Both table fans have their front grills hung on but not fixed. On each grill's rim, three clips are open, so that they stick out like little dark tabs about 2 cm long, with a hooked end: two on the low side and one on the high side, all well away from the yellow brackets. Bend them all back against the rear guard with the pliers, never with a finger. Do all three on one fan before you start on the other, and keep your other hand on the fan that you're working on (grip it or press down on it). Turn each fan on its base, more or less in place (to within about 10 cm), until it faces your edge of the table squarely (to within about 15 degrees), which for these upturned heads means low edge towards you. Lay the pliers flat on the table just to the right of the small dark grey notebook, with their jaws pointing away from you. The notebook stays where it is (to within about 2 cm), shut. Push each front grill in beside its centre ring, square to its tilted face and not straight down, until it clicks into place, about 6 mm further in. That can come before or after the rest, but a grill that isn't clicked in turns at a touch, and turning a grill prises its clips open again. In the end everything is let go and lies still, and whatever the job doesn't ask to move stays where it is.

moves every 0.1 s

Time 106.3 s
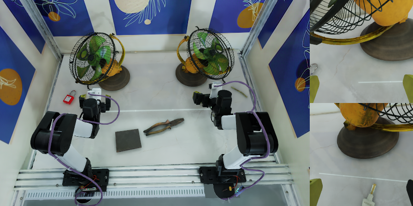C559 R560719396478541588597517516093 L419719392484533593597521509093

R502490490496495498460 L493500490493504501460
R505480480492491496460 L487500480487507501460
R514459472490486494460 L477483467479513501460
R521442471489483492460 L475472459472520500460
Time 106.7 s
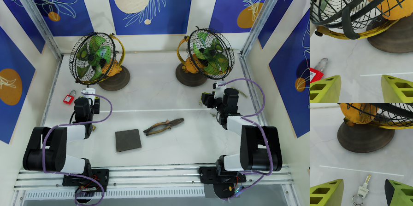C559 R566711391477547585597514519035 L411714386486541590597522505033

R527438478487482491460 L483457467470525498460
R529445480483481491475 L496448477469528495476
R525454492482481493492 L508451491471529492495
R521458503484480495500 L512453499474527490500
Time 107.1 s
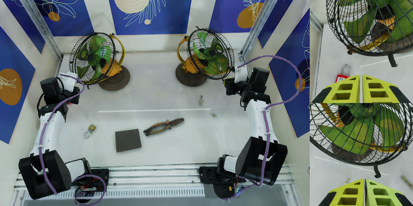C559 R581686393475555579596503528000 L402689387501557582596521484000

R512465521487479497500 L511462515478525489500
R507466533491479497500 L508463527483522489500
R499473539494479498500 L509470534488519490500
R494480539496480499500 L511477537491517491500
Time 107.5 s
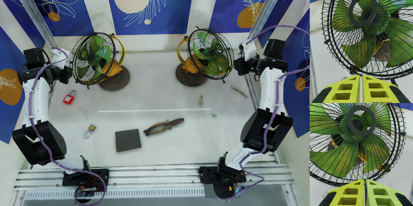C559 R588674408467562571591499542000 L401676401520566572593511465000

R488492530496483500500 L513489529492515492500
R486500524496485501500 L515496524493513493500
R483503515497487502500 L515499515494510494500
R483501512498489502500 L515498512496509494500
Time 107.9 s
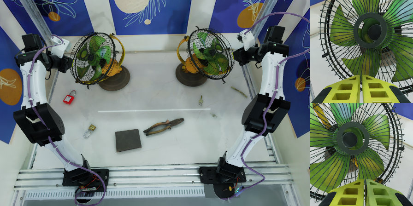C559 R587673418462565566586498552000 L400675410528570566590505457000

R486500507498492502500 L516496508498508495500
R487498507499493502500 L514496506499507496500
R488498503499494503500 L513496503499506496500
R489499501499495503500 L512495502499505497500
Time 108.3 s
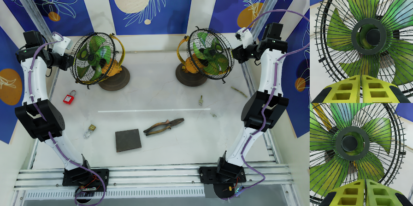C559 R587673421460565564584497554000 L402675413531570564589503454000

R490500499499495503500 L511495500500505497500
R490499499499495503500 L510496500500505497500
R490499500500496503500 L510496499500504497500
R490498500500496503500 L510496499500504497500
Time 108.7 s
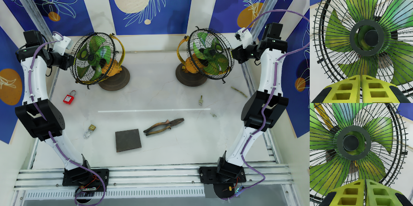C559 R586674421459565564583498555000 L402674413532570564588502453000

R491499500500496503500 L508496500500503498500
R494499500500497502500 L506497500500503499500
R497500500 L503499500
hold
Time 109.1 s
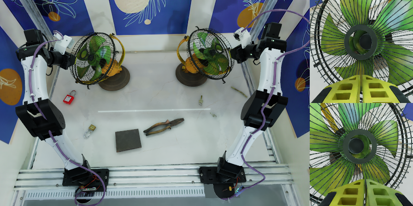C559 R584673421456564562581500558000 L404673413535569563587500451000

hold
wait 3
R496508501 L504508502
R491517503499501500500 L509517504500499499500
R489522504 L511522505
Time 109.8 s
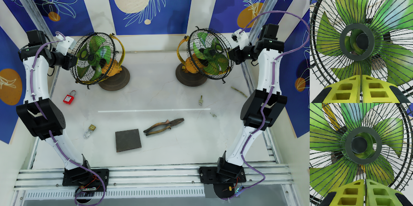C559 R581678421454566560580502559000 L407677413537570561586499449000

R490518505 L510521505
R495509506503503499500 L506511507503497501500
R498505507504504498500 L504507508505497501500
R498503506504504497500 L503505507504496502500
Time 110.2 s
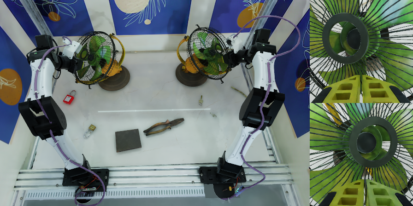C559 R578683422452565559580504560000 L410683414538570560586497448000

R496506505503504498500 L505508506503497502500
R495507504503504497500 L505510507502497502500
R494508504502503497500 L505511506502497502500
R495508504501503497500 L504511505501497502500
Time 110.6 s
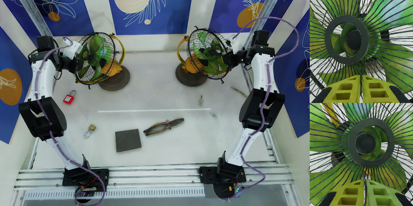C559 R578684422454564561581502559000 L410683415538569561586498449000

R495508504500502498500 L504511505501498502500
R495509503 L504511505
R495509502 L504511505
R502496499 L498499500
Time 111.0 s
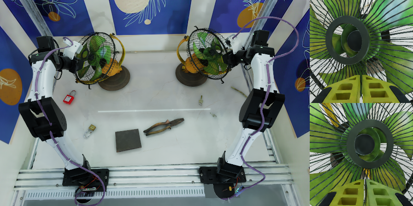C559 R578684423454564562581501559000 L410683415538569562586498449000

R510483496 L491487496
R527477487503506498540 L478479485503496501540
R544472479506510498540 L466471475506494500540
R561491463511517498540 L454484457512490499538
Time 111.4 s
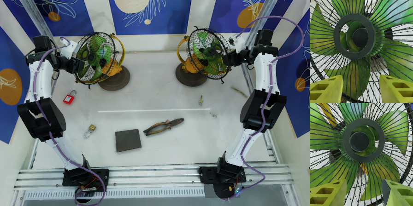C559 R584682420457564564584501555042 L405682412536568564588498452043

R572500453518523496516 L448495441518487498516
R563516456523523495508 L456514441522487498508
R555521471528522493500 L463521456527489500500
R540533498530516495500 L475533480530493500500
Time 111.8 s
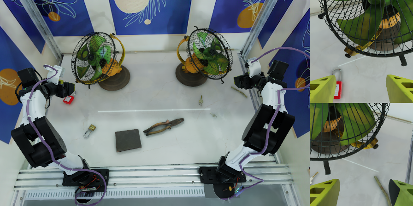C559 R601699402474559577594497533054 L393696391529560575594497466054

R527539518530511498500 L482540496531495499500
R514527540531502503500 L491530518532500497500
R504519552530496507500 L494518533532504496500
R497501549528491508500 L493501539530505497500
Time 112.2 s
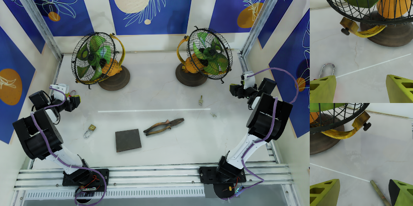C559 R603720410473543586595500530054 L392717392532543585594494468054

R492485540526488509500 L496491535528506498500
R495470531523490506500 L497481527525506499500
R500466525520491504500 L498480520521506499500
R500471517516493503500 L497480515516504499500
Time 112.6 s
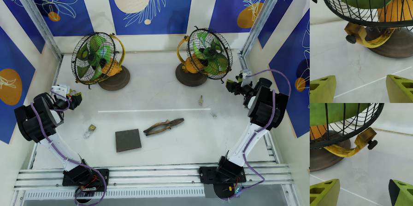C559 R600719418461526588592502539054 L392720400537527589593495462054

R500481512511495503500 L495480513514503500500
R501487507507497502500 L494480510511502501500
R503488505506499501500 L495482507509501501500
R505488504505500500500 L495484505506500501500
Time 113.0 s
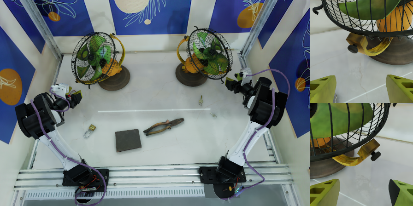C559 R598717420457521588590503543054 L392718402540520590592497460054

R506489504505500499500 L495487504505500501500
R507491504504501499500 L495489503504500501500
R507492504504501499500 L495489503504500501500
R507493503503501500500 L495491503503499501500
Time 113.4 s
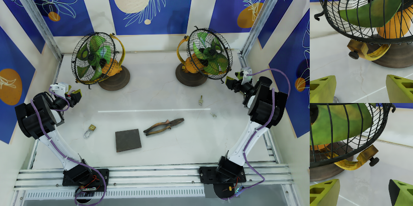C559 R599716421457519588590501544054 L392716402540518590591499459054

R506496501 L496495501
R504498500 L496497500
L497499500
R502501500
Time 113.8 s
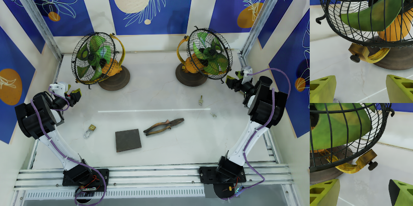C559 R599715421457518588590501544054 L392715403540517590591499459054

R502501500
hold
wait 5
R496502509500497500500 L502501512500503500500
R492504518500493499500 L506502523500507501500
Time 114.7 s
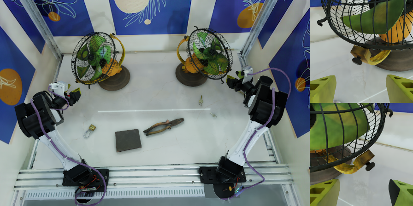C559 R600714423456517588590500544054 L390714405540516590591501459054

R488505521499491500500 L510505528500509500500
R484509518497491500500 L519513525497511498500
R480511512496491501500 L521518517495510498500
R481512510496492501500 L519517512495509498500
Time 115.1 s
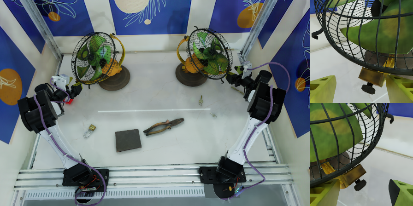C559 R599714429451516586587499550054 L393713414547514587588503452054

R484511507497493501500 L514514508495507498500
R486509506497494500500 L512513506496506499500
R487509504497496500500 L511513502496505499500
R488508503497497499500 L511512500496504499500
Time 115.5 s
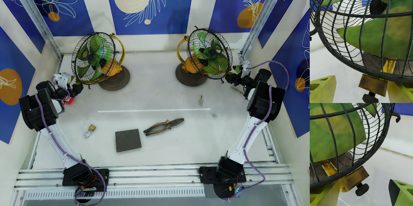C559 R597715430447516583584500554054 L394714416549515586586502450054

R489508502497498499500 L509511499497503499500
R490507502 L508510499497503499500
R492506502 L508510499497503499500
R492505502 L508510499497503499500
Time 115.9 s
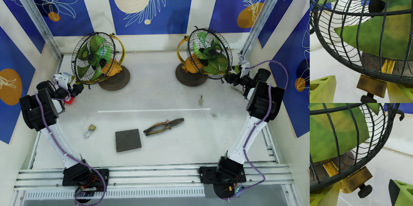C559 R596716431446517582584501555054 L395715416550515585586502449054

R493505501 L507509499497502499500
R495503501 L504507499
R498501501 L502504499
L501502499
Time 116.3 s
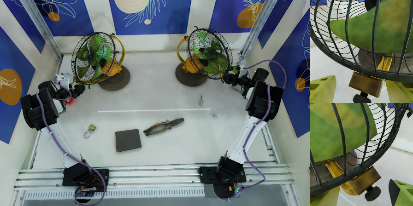C559 R594717431445518581583501556054 L396717416552517584585500448054

hold
hold
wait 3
R501499500501501500460 L500500499500500500460
R501499500501501500460 L500500499500500500460
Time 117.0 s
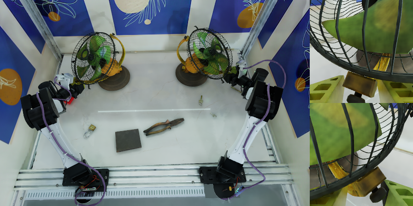C559 R594717431444518581583502556033 L397717416553517583584498446032

R503499500501501500473 L499500500500500500474
R504499500502501498479 L495501501501498503480
R504499500502501498479 L495501502501497503480
R504499500502501498479 L495501502501497503480
R502501498502502498490 L497503499501496503490
R499503496502503498490 L499506496501496503490
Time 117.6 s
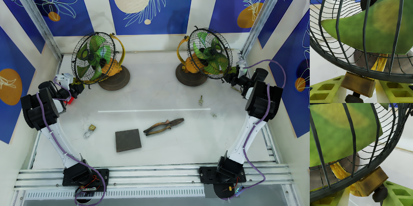C559 R593717431444518581583504556030 L398717415554516582584496446029

R496505487502507498490 L504507490501492503490
R494507479502510498490 L508509485501489503490
R489508470501513497490 L515510479501484503490
R484509465500514497490 L520511477500483503490
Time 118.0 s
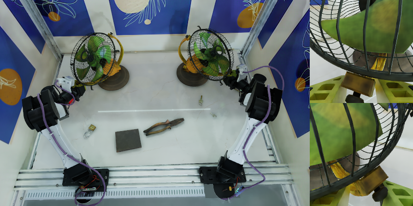C559 R594717425455516588589504545030 L399717411546515588589497454029

R475509461500515497490 L527510475500481503490
R468509459500515496490 L533510474499480503490
R458509458499515496490 L539510474498479503490
R450509458498514497490 L541509475498478503490
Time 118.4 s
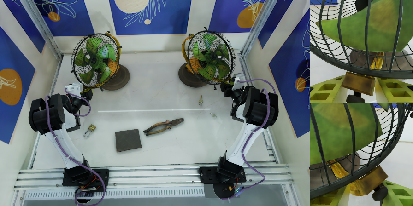C559 R590717413479515597598504521030 L409717404526514596597496474027

R442508461498513497490 L542509477497478503490
R437507464497512497490 L539508479497476503490
R436507469497511496490 L534508482496475504484
R437507472496510496490 L527508484496473504485
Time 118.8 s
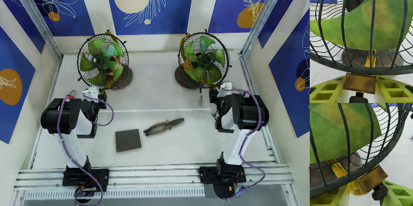C559 R575717404502514599600505497030 L426717399508513599600495493024

R441506478496509496490 L523508487496475504485
R446506482496508495490 L520508489495476503485
R455506487495506495482 L515508492495478503490
R461505490495505495482 L514507496495481503490
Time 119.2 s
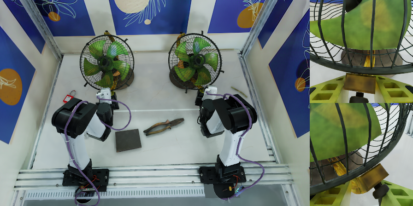C559 R561717399517514598598506482028 L436717396489513598599496512024

R469505495495503495482 L507507497495485503490
R474505499495500494490 L502507499495488503490
R480504501495497494490 L496507499496491503490
R484504502495495494490 L493507499496492503490
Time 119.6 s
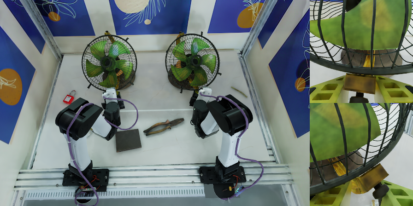C559 R557717397523514596597506476028 L441717396483514597598496518024

R486504503495494494490 L491507499496493503490
R487504503495494494490 L490507499496494503490
R487504503495494494490 L490507499496494503490
R487504503495494494490 L490507499496494503490
